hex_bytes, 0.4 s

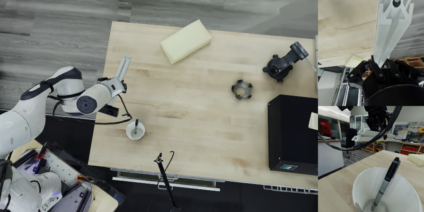R -196 1184 445, 18 81 56, -95 -1 33, 39. Camera 1355, 0 96 26, 100 0 0

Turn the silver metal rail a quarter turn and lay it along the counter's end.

9688639CA76A7FB739FE9
